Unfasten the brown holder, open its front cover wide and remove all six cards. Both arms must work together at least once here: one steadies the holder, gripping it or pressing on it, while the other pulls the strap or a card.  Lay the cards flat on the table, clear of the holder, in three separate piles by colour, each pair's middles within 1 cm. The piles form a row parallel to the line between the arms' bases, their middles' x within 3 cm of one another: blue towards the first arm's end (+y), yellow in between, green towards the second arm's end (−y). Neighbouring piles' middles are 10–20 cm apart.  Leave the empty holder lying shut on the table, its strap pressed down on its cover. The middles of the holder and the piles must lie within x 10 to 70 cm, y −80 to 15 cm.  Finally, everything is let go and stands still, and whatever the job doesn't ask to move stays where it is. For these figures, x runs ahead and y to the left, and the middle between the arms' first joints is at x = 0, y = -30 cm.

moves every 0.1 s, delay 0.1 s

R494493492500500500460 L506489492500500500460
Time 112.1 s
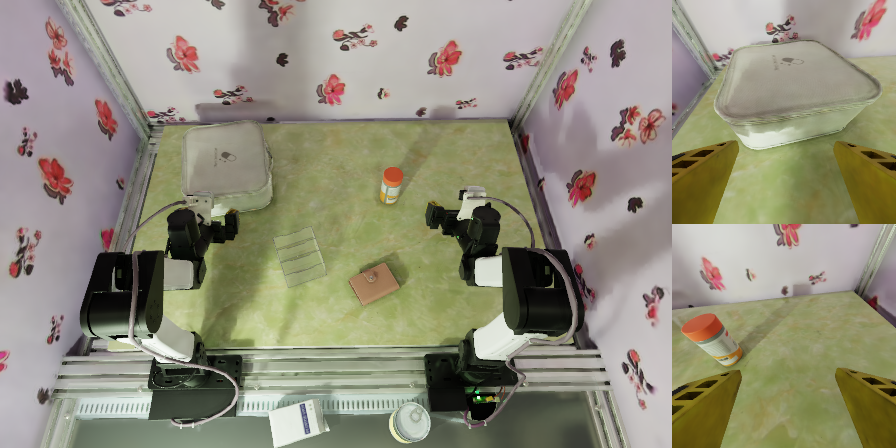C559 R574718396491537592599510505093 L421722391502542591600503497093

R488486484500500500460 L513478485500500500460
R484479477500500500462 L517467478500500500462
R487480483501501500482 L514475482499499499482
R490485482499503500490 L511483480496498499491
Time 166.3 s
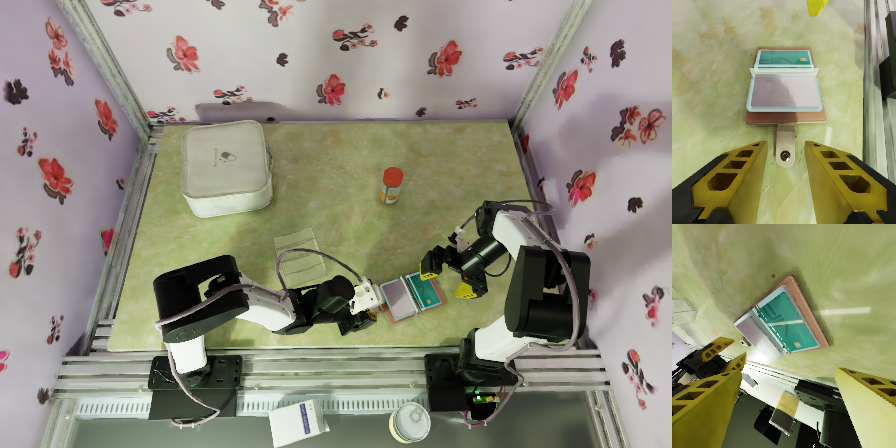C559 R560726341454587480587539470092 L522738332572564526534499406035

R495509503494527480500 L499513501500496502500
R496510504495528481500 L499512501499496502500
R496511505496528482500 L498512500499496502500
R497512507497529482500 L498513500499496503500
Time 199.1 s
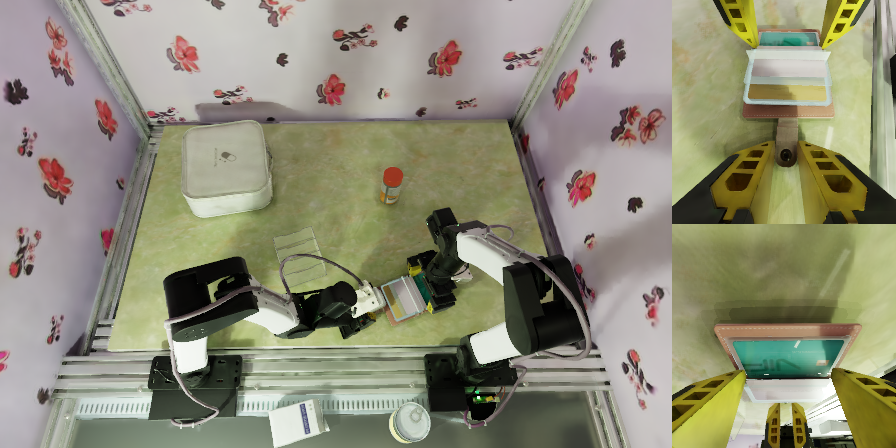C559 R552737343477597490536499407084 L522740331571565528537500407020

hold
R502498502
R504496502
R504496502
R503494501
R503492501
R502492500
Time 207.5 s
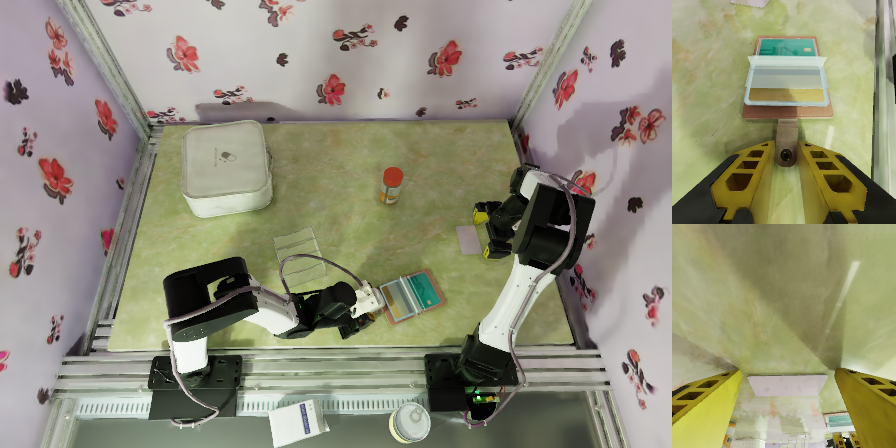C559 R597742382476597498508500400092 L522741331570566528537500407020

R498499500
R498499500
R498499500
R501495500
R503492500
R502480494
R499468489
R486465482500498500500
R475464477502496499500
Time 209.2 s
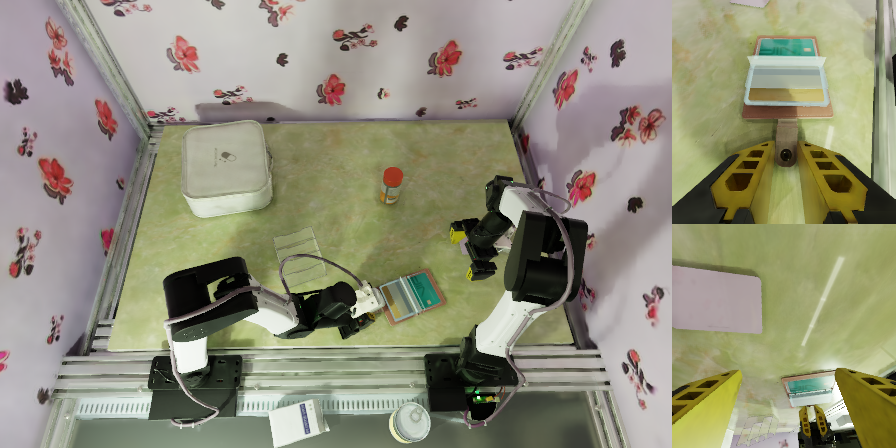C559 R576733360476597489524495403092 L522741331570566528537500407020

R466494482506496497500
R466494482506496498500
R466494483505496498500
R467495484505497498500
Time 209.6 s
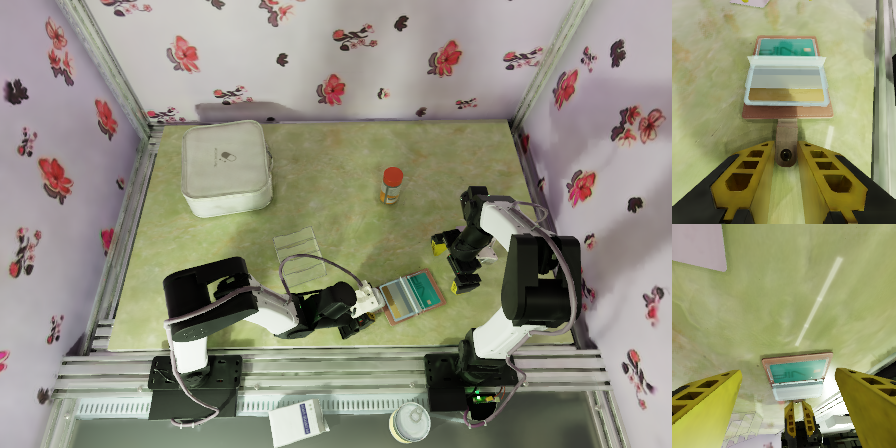C559 R565732352478597488532496405092 L522741331570566528537500407020

R470496485505498499500
R477496489505500499500
R482499493505501499500
R485501496505501500500
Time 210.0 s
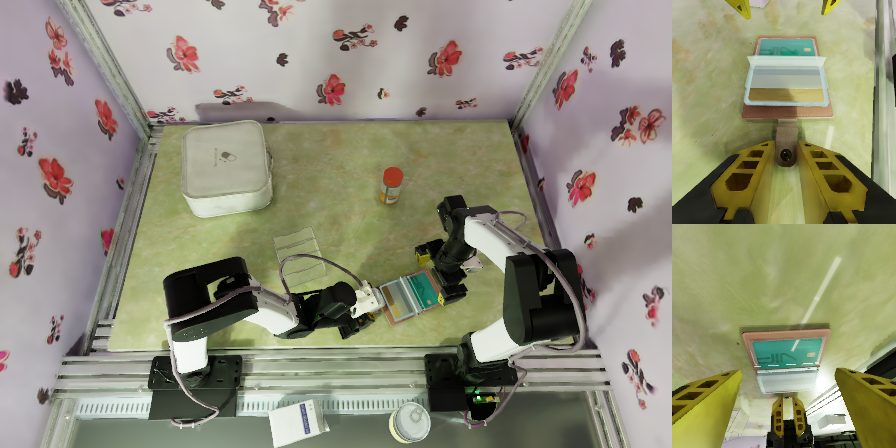C559 R557732346480597487536495407092 L522741331570566528537500407020

R486503496505501500500
R488502498505502500500
R490500501506502500500
R492500503506502500500
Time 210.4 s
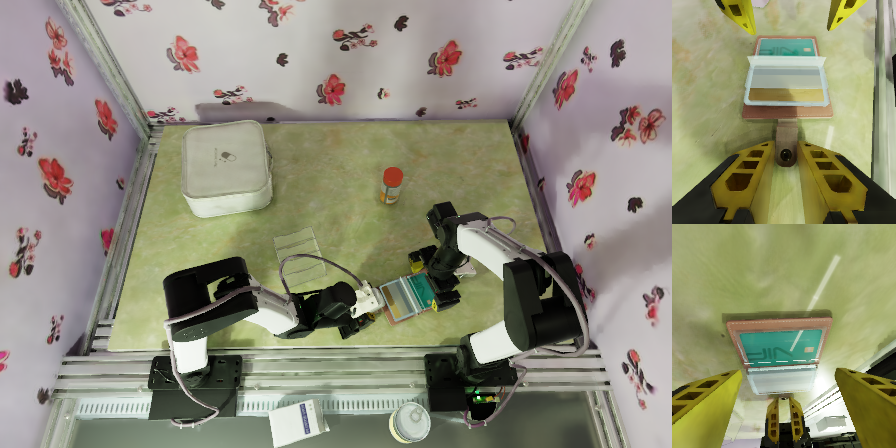C559 R554734343481597487537495407092 L522741331570566528537500407020

R493501503506501500500
R493502502505501500500
R493503501505501500500
R493502502505501500500
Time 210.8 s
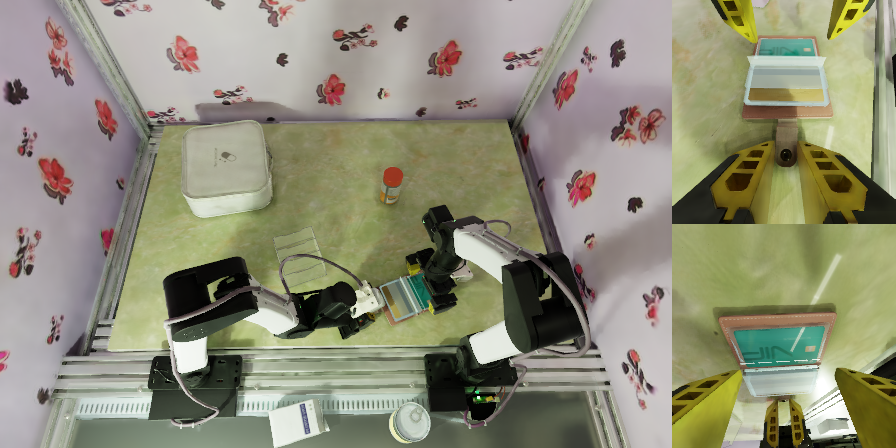C559 R552736342481597487536495407092 L522741331570566528537500407020

R495500503505501501500
R496498505505501501500
R497497505505501501500
R497497505505501500500
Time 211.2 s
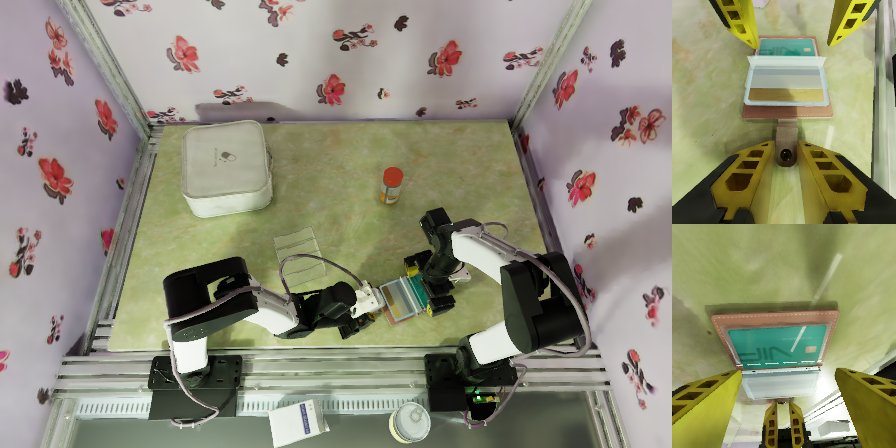C559 R552737342481597488536495407092 L522741331570566528537500407020

R497497504505501500500
R497497504504501500500
R499498503
R500500502
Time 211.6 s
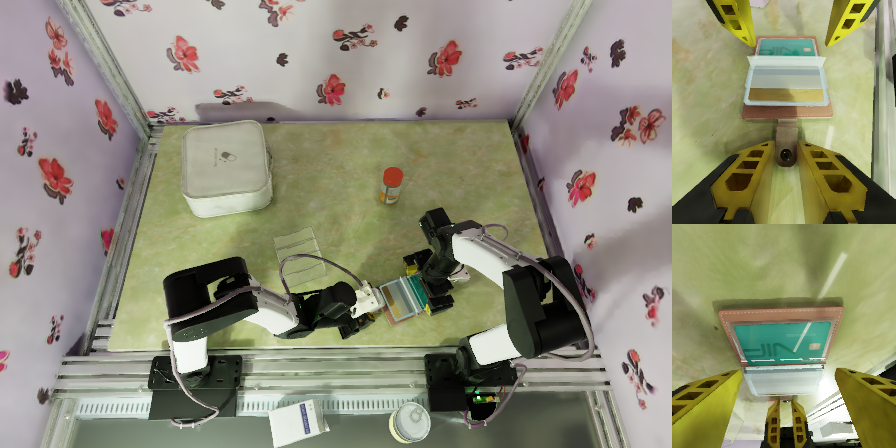C559 R551736343480598491535499406092 L522741331570566528537500407020

hold
hold
hold
hold
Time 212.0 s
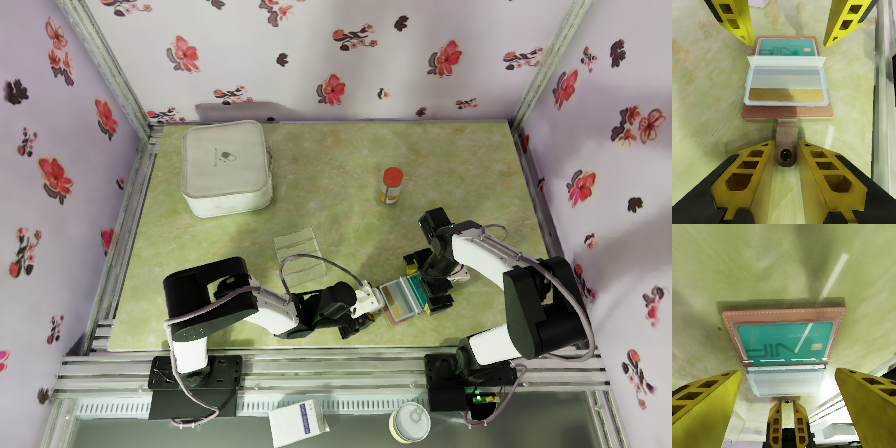C559 R551736343480598492535499406092 L522741331570566528537500407020

R499504502500498500500
R498507504500496500500
R497509503500496500500
R498511501499497500500
R498510499498497500500
R498509498498498500500
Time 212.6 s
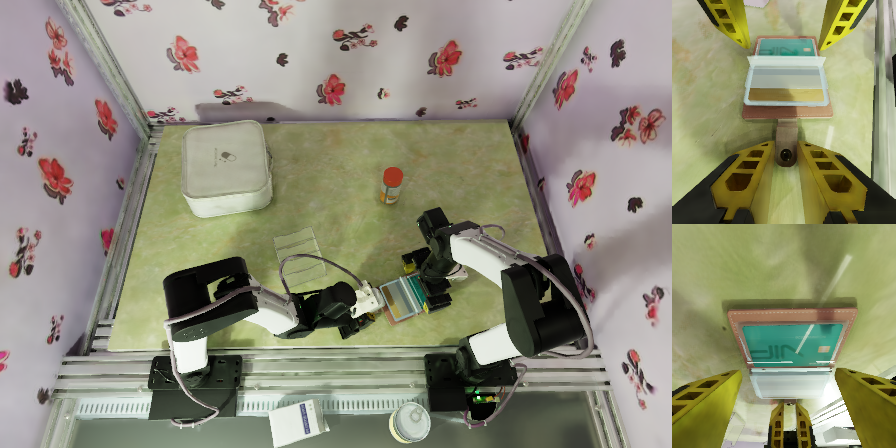C559 R550738344480598493536501407092 L522741331570566528537500407020

R497507498498498500500
R497505497498498500500
R497504497
R496503496
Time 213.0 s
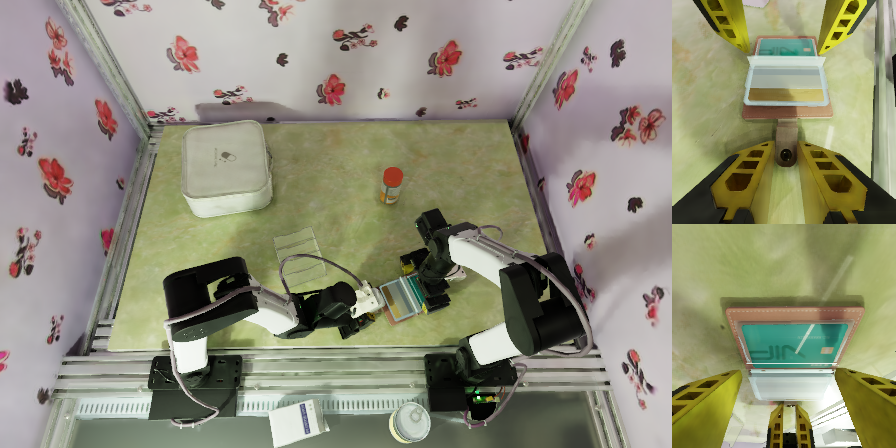C559 R549738344480598494538502407092 L522741331570566528537500407020

R496503496
R495502496
R495503497
R495504497
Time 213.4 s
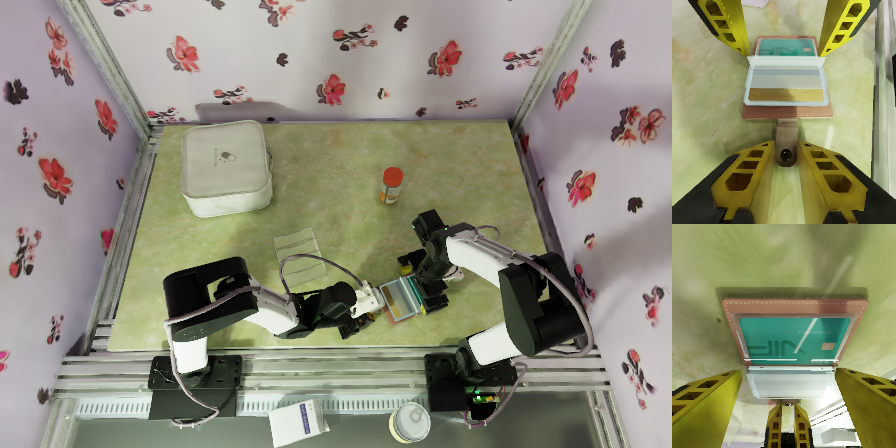C559 R548738343480598493539501408092 L522741331570566528537500407020

R496505497
R496506497
R497507497
R498507497
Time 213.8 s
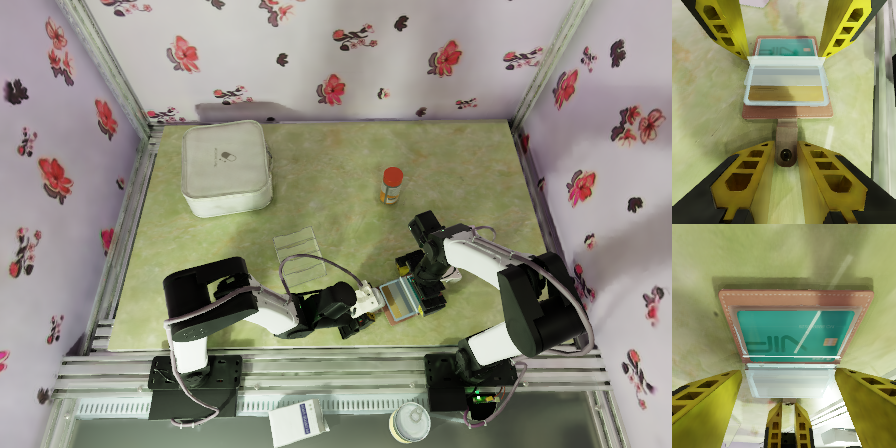C559 R547738343480598493539501408092 L522741331570566528537500407020

R498507498
R498507498
R498507498
R498507498
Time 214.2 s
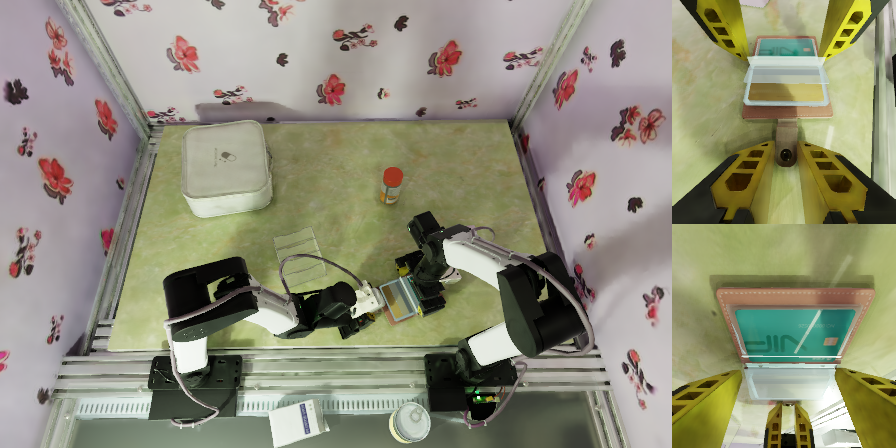C559 R546738343481598493538501408092 L522741331570566528537500407020

R498507498
R498506498
R498506497
R498506497
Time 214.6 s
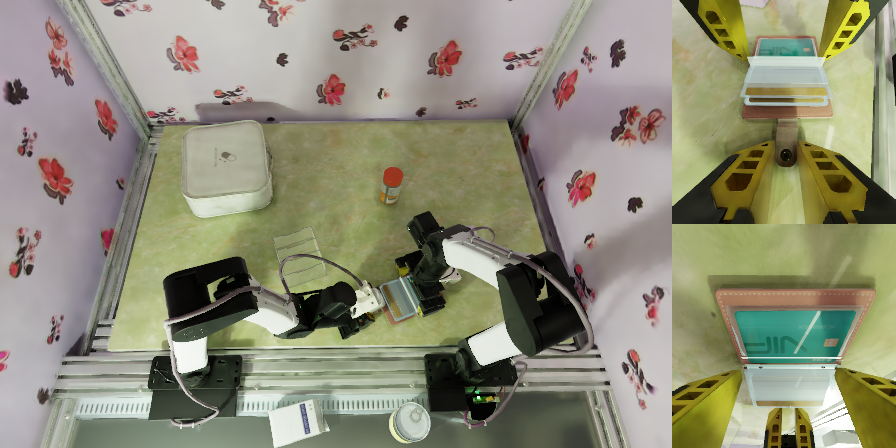C559 R547739343481598493538501408092 L522741331570566528537500407020

R498506497
R498506497
R500502499498500499500
R502498500499500497500
R506496501500500494500
R509495502501500492500
R508495502501500493500
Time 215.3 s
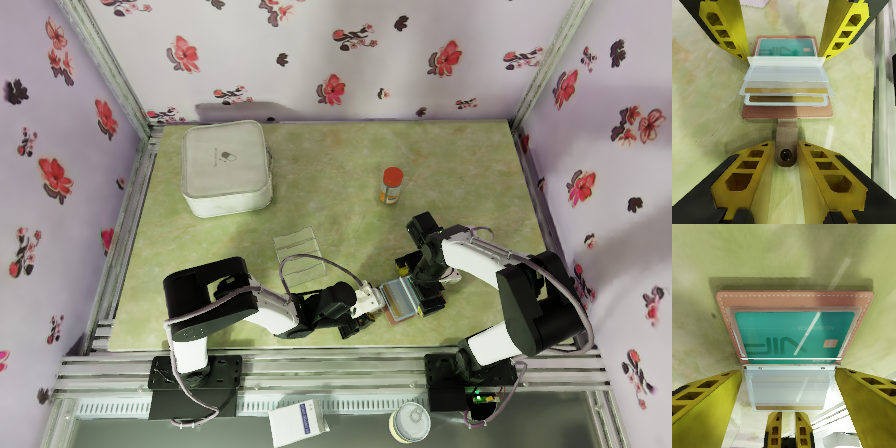C559 R547739343484598494538501408092 L522741331570566528537500407020

R510495503501500492500
R511496503501500492500
R510496503501500492500
R508497503501500494500
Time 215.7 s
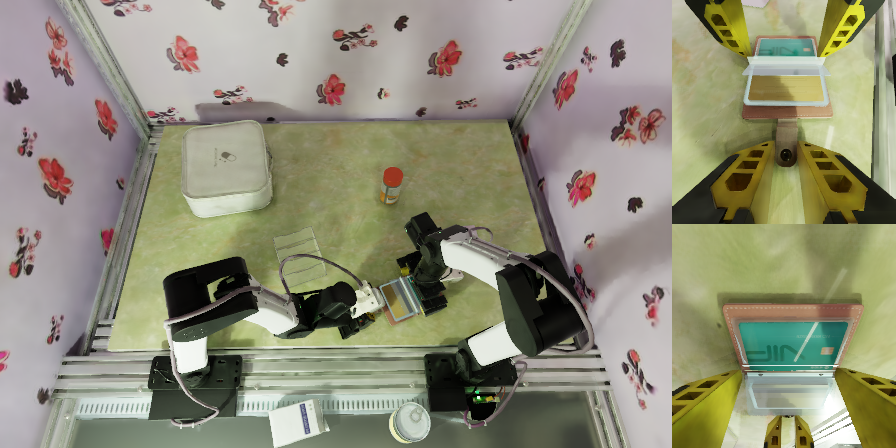C559 R549739344490599497538501408092 L522741331570566528537500407020

R505498501500500496500
R504499501
R502500500
hold
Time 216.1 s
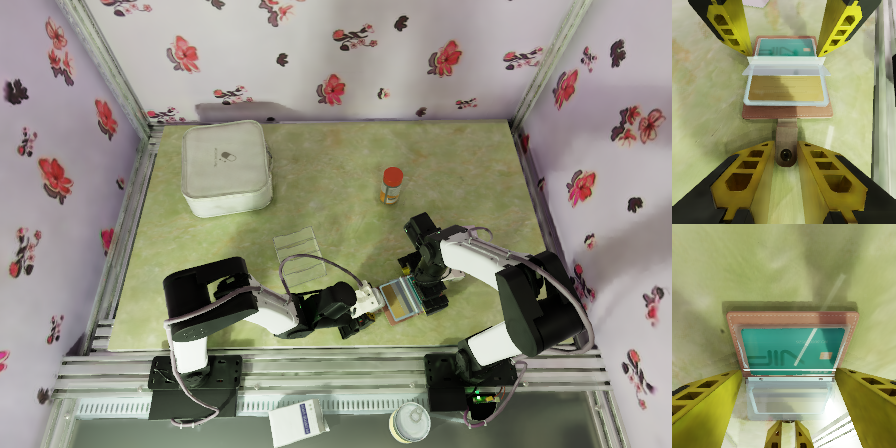C559 R550739344492600498538501408092 L522741331570566528537500407020

hold
hold
R502500500
hold
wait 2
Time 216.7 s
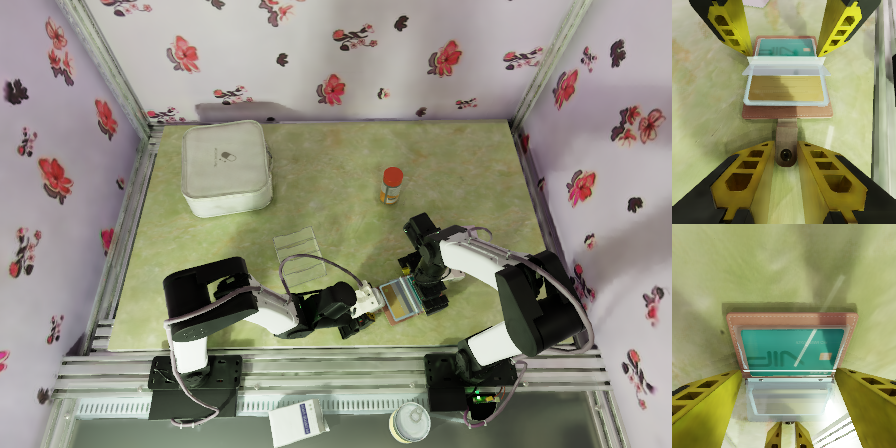C559 R550740344493600498538500408092 L522741331570566528537500407020

hold
hold
hold
R498491500498500504495
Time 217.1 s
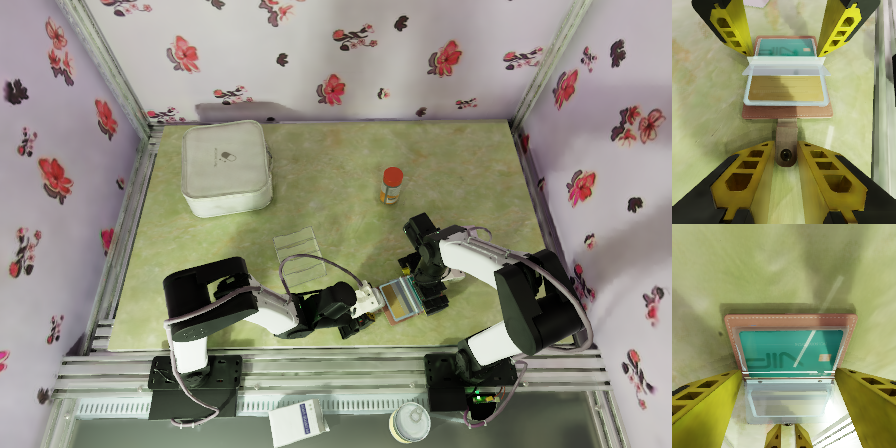C559 R550740344493600497538500408092 L522741331570566528537500407020

R497485498496500507495
R489480495495500511495
R481478491494499514495
R473482486496499513495
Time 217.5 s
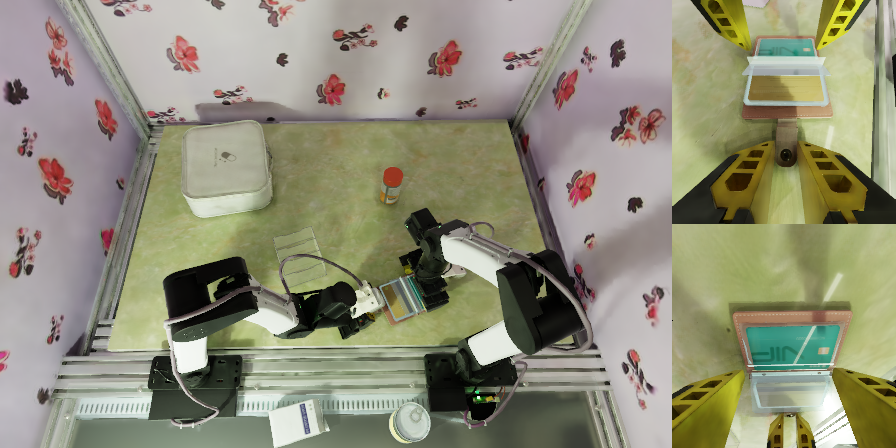C559 R549736344490599494538498407085 L522741331570566528537500407020

R468486484497499510495
R470494485498500508495
R474500489499501506495
R483504494500503506495
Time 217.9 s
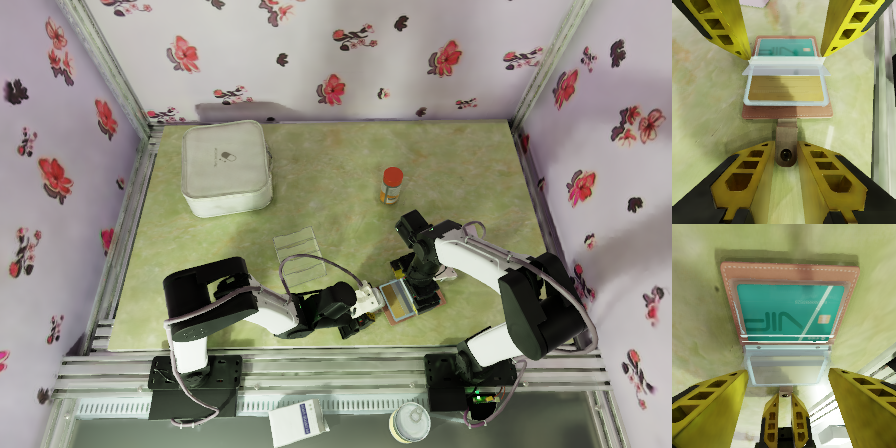C559 R543735340486599491541498409078 L522741331570566528537500407020

R486508497500503506495
R490511499500503506495
R491512497499502505500
R492511496499501505500
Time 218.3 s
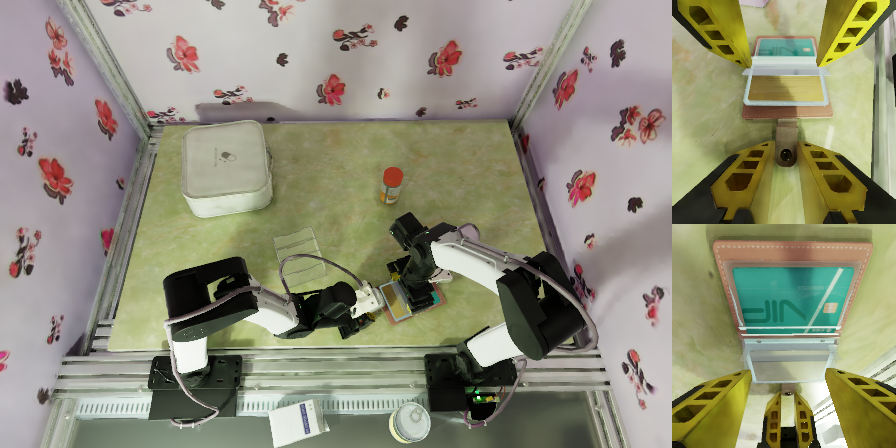C559 R541736340485599492538498408071 L522741331570566528537500407020

R492509496499500505500
R492508495499500505500
R492507495499500505500
R490506493499500505500
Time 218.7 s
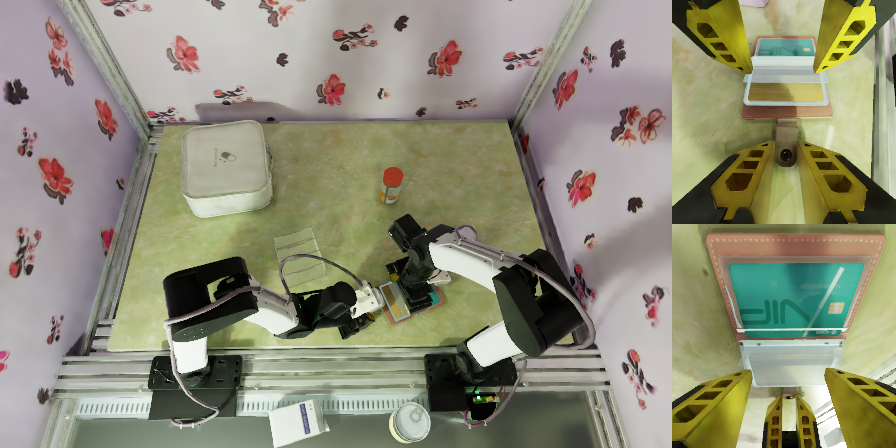C559 R540737340485599493539499408071 L522741331570566528537500407020

R489505493499500505500
R487505492499500504500
R486505492498501504500
R489505493498501504500
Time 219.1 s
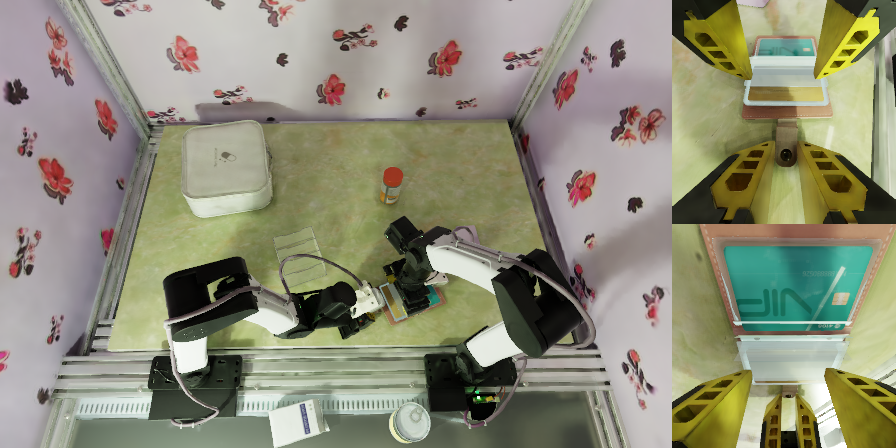C559 R538737339485599493540499408071 L522741331570566528537500407020

R490505495499502504500
R489503496499501505500
R490503496499501505500
R492503496499501504500
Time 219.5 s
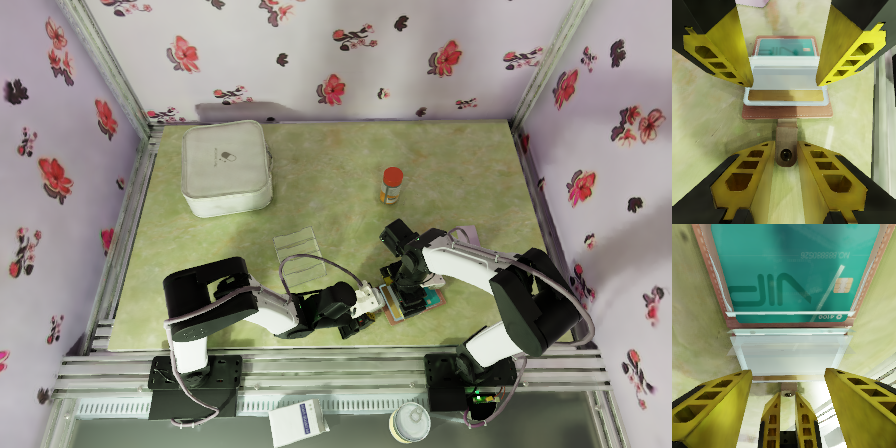C559 R536738338485599492539499408071 L522741331570566528537500407020

R493503497499501504500
R493503497499500505500
R494503497499500505500
R494503497499500504500
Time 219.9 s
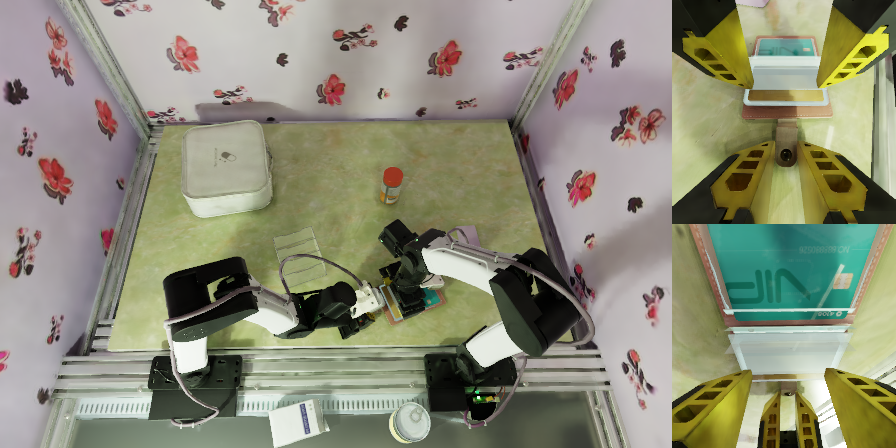C559 R536738338484598493538499408071 L522741331570566528537500407020

R495503497499500504500
R497503497
R497503497
R498503496
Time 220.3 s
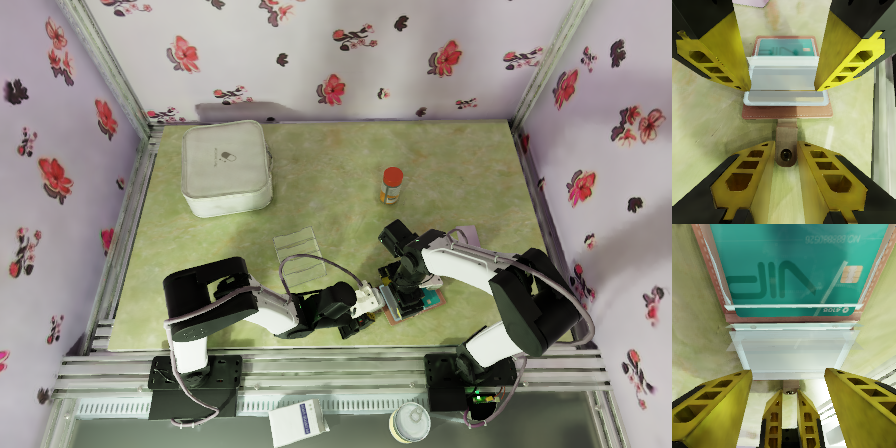C559 R535738338483598493538500408071 L522741331570566528537500407020

R498503496
R500499497
R503495498
R513493502
R523492504
R534493508
R538494507499497499500
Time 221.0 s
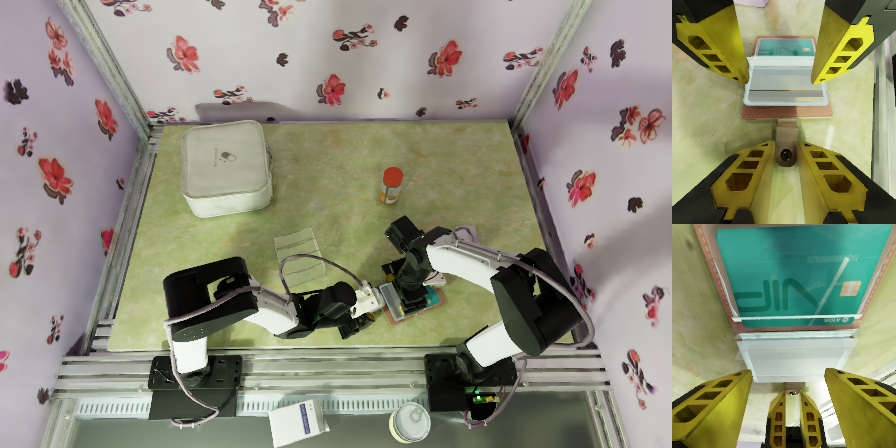C559 R538737341480598493536500407071 L522741331570566528537500407020

R530495502499495499500
R525497500499494499500
R523499500499494499500
R519499498498496499500
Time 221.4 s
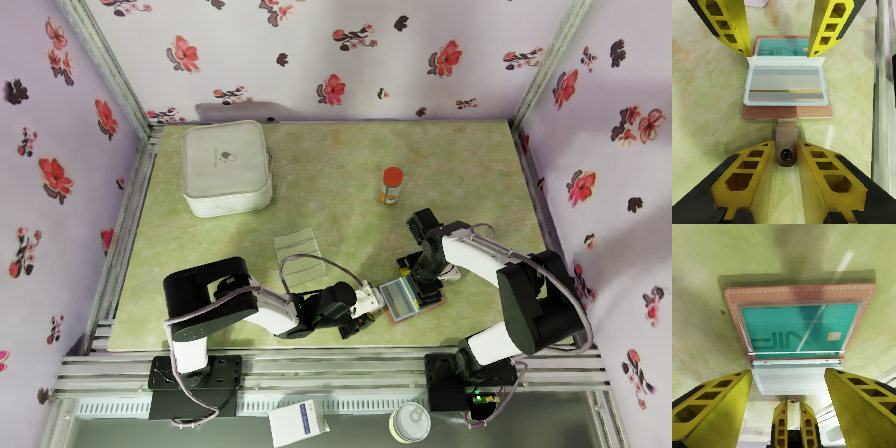C559 R547737345480598494536502407071 L522741331570566528537500407020

R514503496498496499500
R509506493497496499500
R507507492497497499500
R505506495
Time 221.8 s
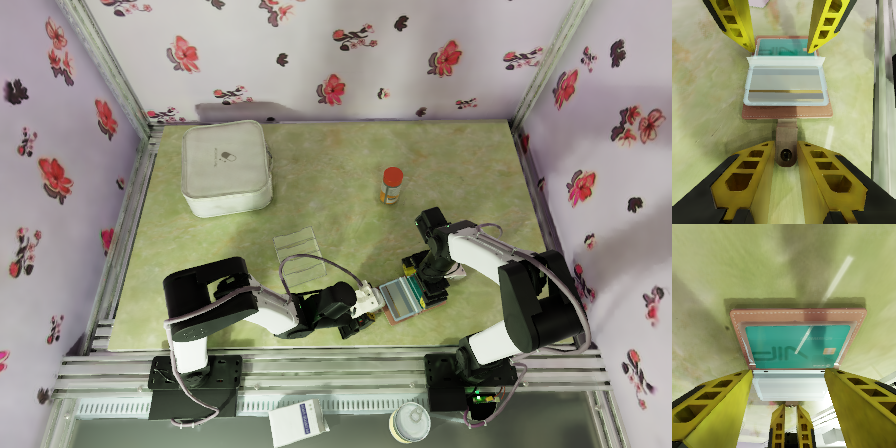C559 R550739344481598492538500408071 L522741331570566528537500407020

R502503497
R500502499
R498501498
R496500498
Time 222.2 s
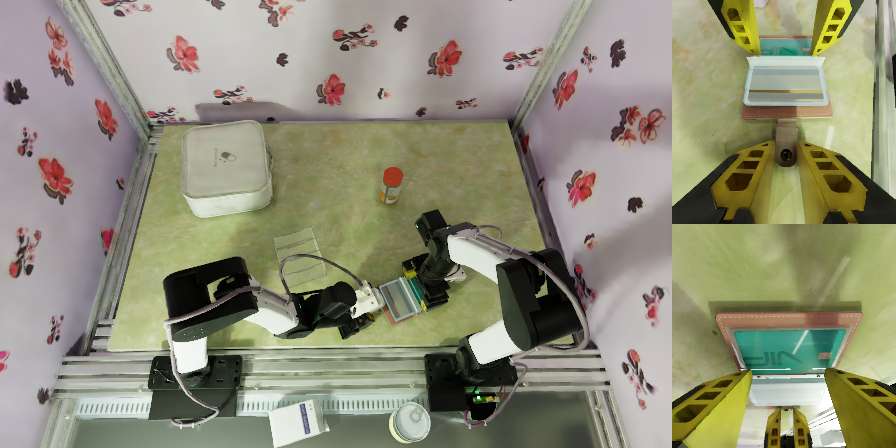C559 R550740343481598492538500408071 L522741331570566528537500407020

R494500497
R493500497
R494500496
R494500496
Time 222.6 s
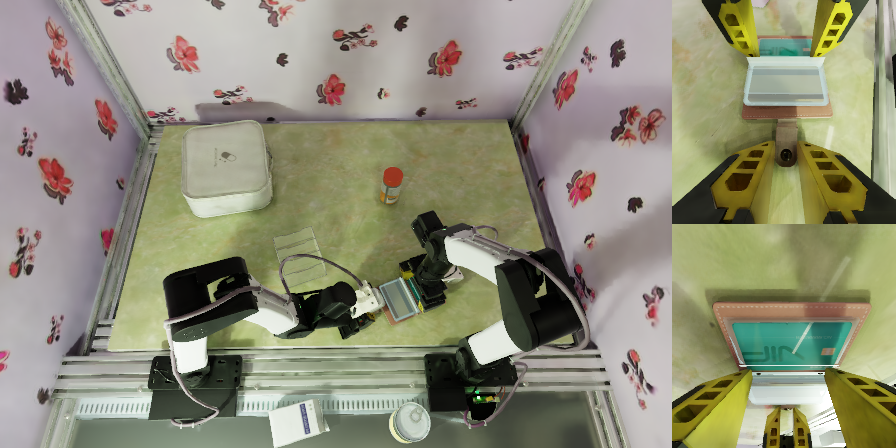C559 R548740343481598492540500408071 L522741331570566528537500407020

R497499497
R498499499
hold
hold
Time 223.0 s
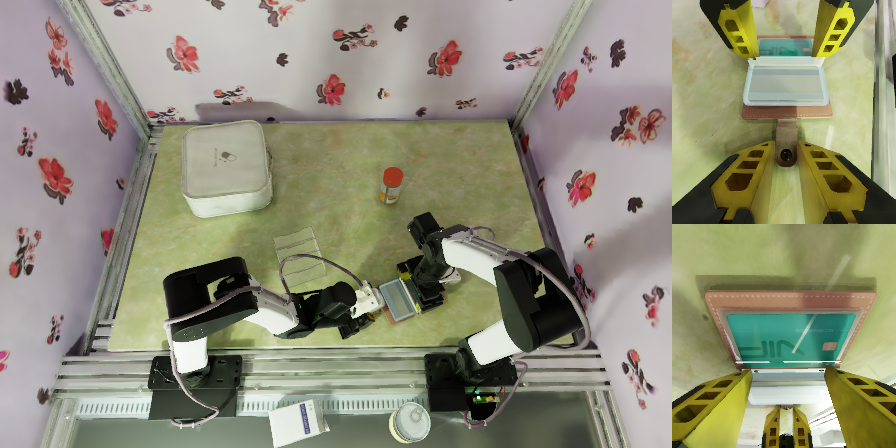C559 R547740342481598491539500408071 L522741331570566528537500407020

hold
R501499500501500496522
R502499500503500492522
R503500501505500489512
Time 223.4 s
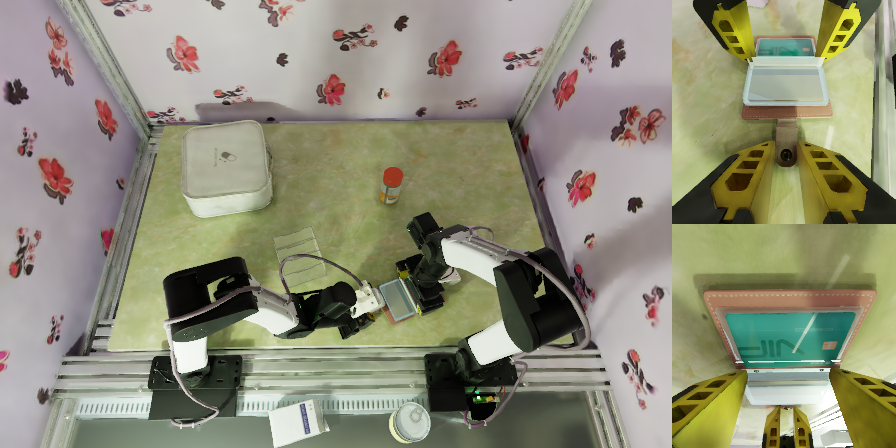C559 R546740342482598491539499408092 L522741331570566528537500407020

R505499502506501486500
R505499503506501486500
R505498503507501486500
R504499504505501490500
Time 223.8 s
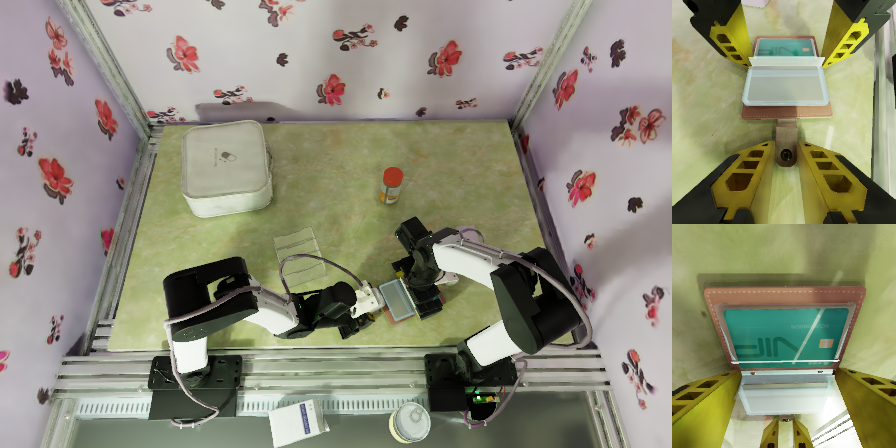C559 R547741341495600496539499408092 L522741331570566528537500407020

R503499503503500493500
R503499503502500496500
R502499503501499497500
R502499503
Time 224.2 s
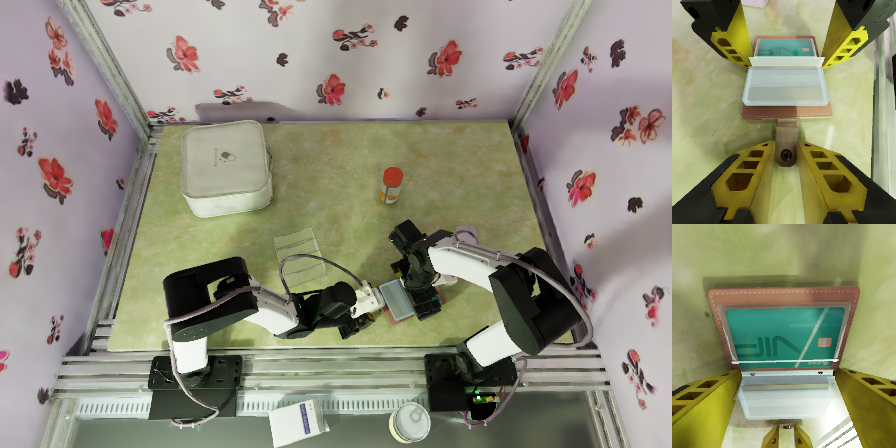C559 R547741341498600498538499407092 L522741331570566528537500407020

R502499503
R502499503
R502499503
R502499503
R502499503
R502499503
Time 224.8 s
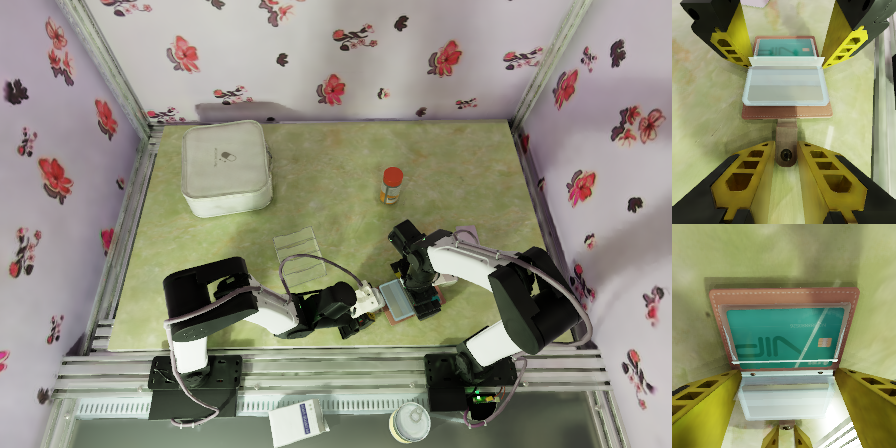C559 R547741342499600498538499408092 L522741331570566528537500407020

R502499503
R502499502
R502499502
R502499502
R501499502
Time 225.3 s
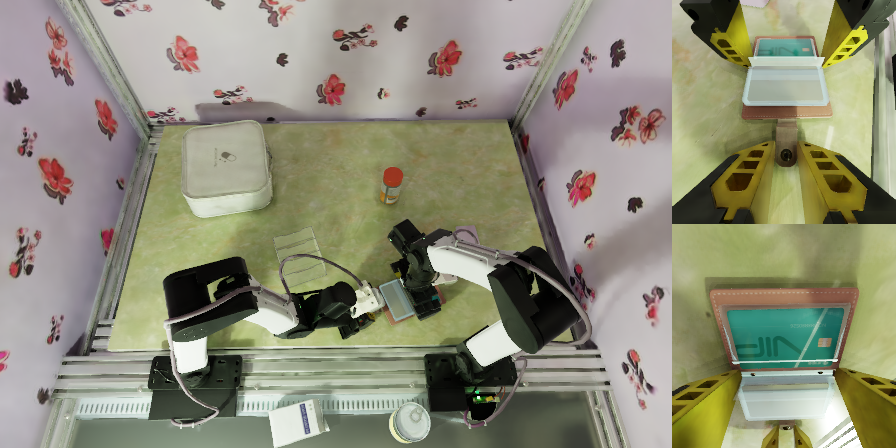C559 R547741342499600498539498408092 L522741331570566528537500407020

R501499502
R501500502
hold
hold
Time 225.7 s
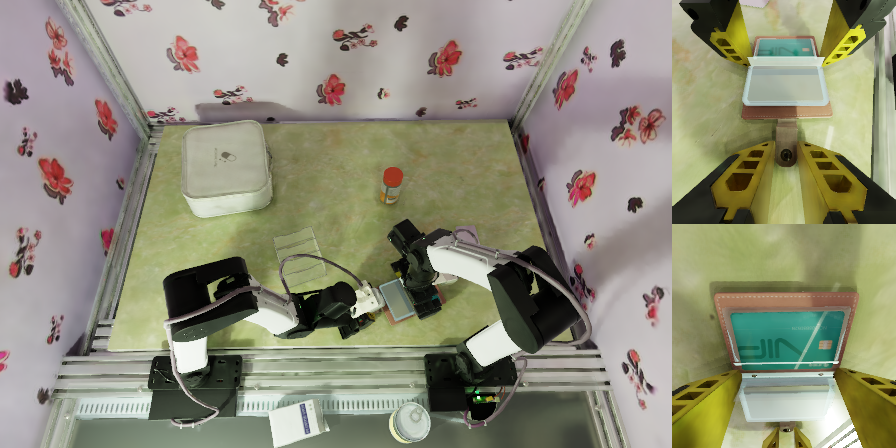C559 R547741342500600499539499408092 L522741331570566528537500407020

hold
R500500500500500501495
R500500500500500501495
R500500500500500501495
R499500500500499501495
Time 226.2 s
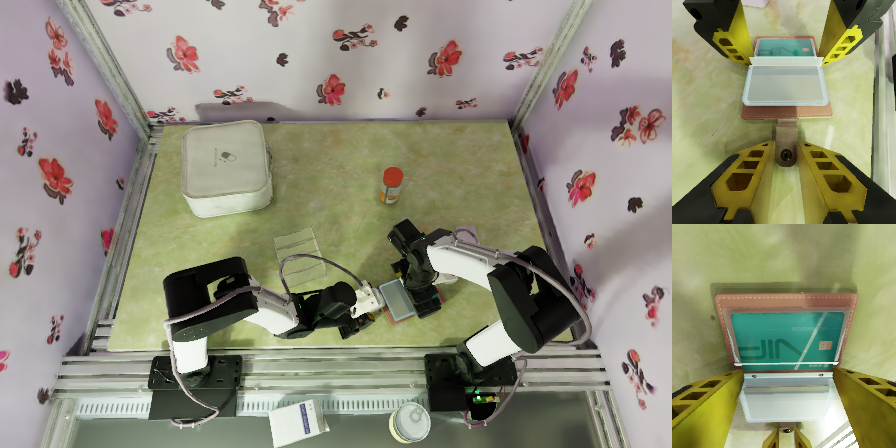C559 R547741342500600499539499408087 L522741331570565528537500407020

R499500500500499501495
R499500500500500501495
R499500499500500501495
hold
